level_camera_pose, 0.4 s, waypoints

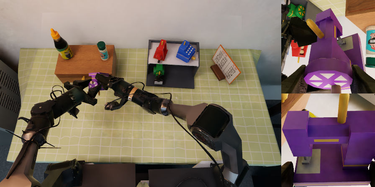R -156 665 365, -84 3 54, -29 -86 -42, 76. L -188 645 322, 51 48 72, -83 7 55, 42. Camera 861, -1 91 40, 100 1 0
R461666341416503554471414458076 L453661331551548572417507555042

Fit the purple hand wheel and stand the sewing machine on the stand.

R461665341416502554471414458035 L452659329551548572417507555000
